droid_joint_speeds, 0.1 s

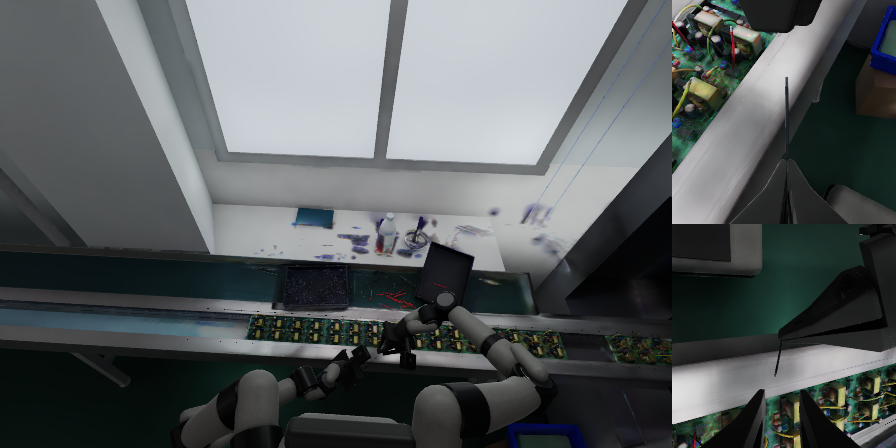R joints -43 56 -55 -98 -41 -67 -37, 319 -107 96, -27 51 -82, 0 85 53, 18. L joints 3 50 -53 -136 10 33 -4, 292 -58 32, 38 -72 -58, -88 -47 0, 0. Camera -91 16 1161, 65 4 -76, 6 -100 1

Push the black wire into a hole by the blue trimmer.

[0.38, -0.01, 0.23, -0.08, -0.39, 0.03, 0.45, 0.80, -0.01, 0.00, 0.01, 0.03, -0.02, -0.03, -0.02, 1.00]
